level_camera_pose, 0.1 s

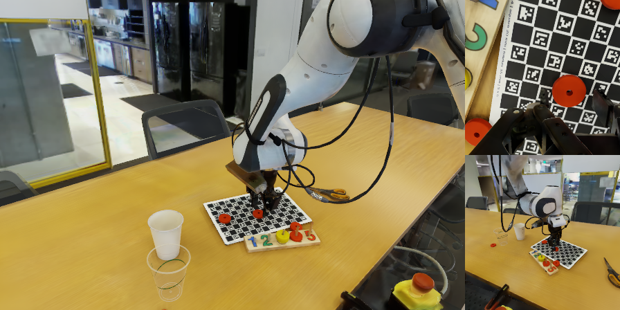R 110 558 794, -2 100 7, -60 -7 80, 52. Camera 593, 2 42 91, 100 -4 0
R527640449498600507440493580052

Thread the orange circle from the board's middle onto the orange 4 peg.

R527640448498600506439494579052
